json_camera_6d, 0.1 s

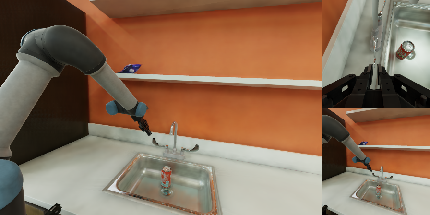R -81 163 894, 54 84 8, -9 15 -98, 10. Camera 459, 5 -98 -17
{"arm": {"position": [-0.081, 0.163, 0.894], "rotation": [0.836, -0.524, -0.160, -0.093, 0.153, -0.984], "gripper": 0.010}}

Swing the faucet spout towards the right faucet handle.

{"arm": {"position": [-0.083, 0.160, 0.894], "rotation": [0.835, -0.526, -0.162, -0.092, 0.156, -0.984], "gripper": 0.010}}
